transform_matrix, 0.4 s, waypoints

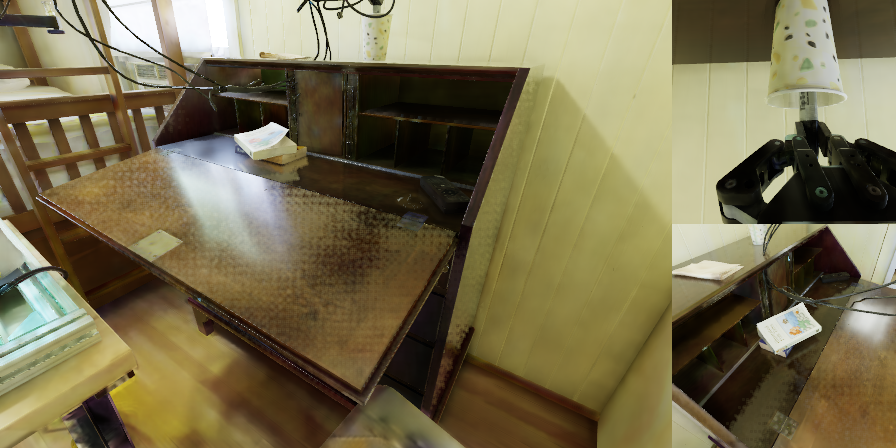R 897 -187 399, 89 -3 -45, 4 100 1, 20. Camera -9 -693 285, 72 50 -47, 57 -82 1
matrix: -0.445 0.038 0.895 0.897 0.025 0.999 -0.030 -0.187 -0.895 0.009 -0.445 0.399; gripper: 0.020

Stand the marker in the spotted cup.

matrix: -0.443 0.030 0.896 0.897 0.019 1.000 -0.024 -0.193 -0.896 0.006 -0.443 0.371; gripper: 0.000
